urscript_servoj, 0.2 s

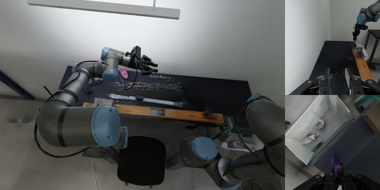R joints -139 -97 -125 -41 96 176, 230 -732 72, 15 1 -99, 70 71 11, 10. L joints -83 -81 -126 -65 23 93, 420 -23 299, 8 -92 -37, -100 -9 0, 37. Camera -176 13 1028, 48 3 -87, 9 -100 2
servoj([-2.4293, -1.6990, -2.1759, -0.7215, 1.6797, 3.0704]) # right
rq_move(227) # right
servoj([-1.4457, -1.4139, -2.2021, -1.1398, 0.4100, 1.6186]) # left
rq_move(148) # left

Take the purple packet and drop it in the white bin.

servoj([-2.5910, -1.7554, -2.1969, -0.6712, 1.6627, 2.9479]) # right
rq_move(255) # right
rq_move(149) # left
